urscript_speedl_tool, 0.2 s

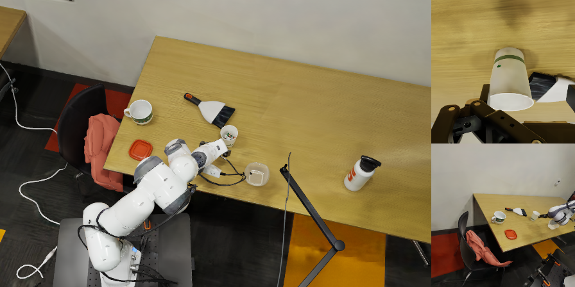R 13 1798 893, 25 79 55, -93 3 37, 87. Camera 1928, 0 89 45, 100 0 0

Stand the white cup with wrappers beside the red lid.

speedl(in_tool([-0.012, -0.028, 0.006, 0.05, -0.03, 0.11]), a=5)
rq_move(0)
